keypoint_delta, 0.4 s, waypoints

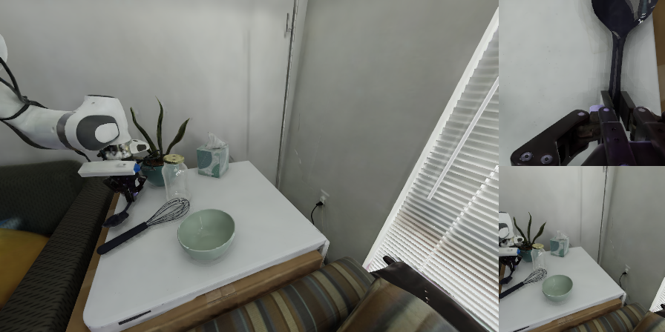R -404 416 530, -1 100 0, -99 -1 -17, 14. Camera 439, 2 45 89, 100 -5 0

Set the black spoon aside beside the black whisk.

R503502501486500498513500502
